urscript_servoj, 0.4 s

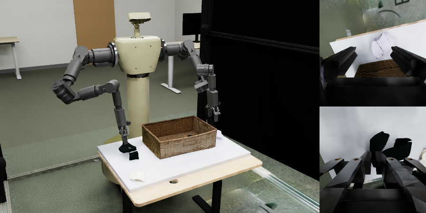R joints -42 58 38 -105 52 99 -32, 405 -271 74, 17 8 -98, 98 -8 17, 8. L joints -124 -83 130 -101 -26 124 -126, 441 343 111, 2 9 -100, 98 -20 0, 75. Camera 1909 -836 874, -83 44 -34, 47 88 0
servoj([-0.7345, 1.0124, 0.6599, -1.8245, 0.9050, 1.7243, -0.5522]) # right
rq_move(227) # right
servoj([-2.1699, -1.4572, 2.2759, -1.7646, -0.4469, 2.1714, -2.1973]) # left
rq_move(9) # left

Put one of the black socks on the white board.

servoj([-0.8081, 0.9843, 0.6204, -1.8479, 0.9307, 1.6919, -0.5208]) # right
rq_move(255) # right
rq_move(0) # left
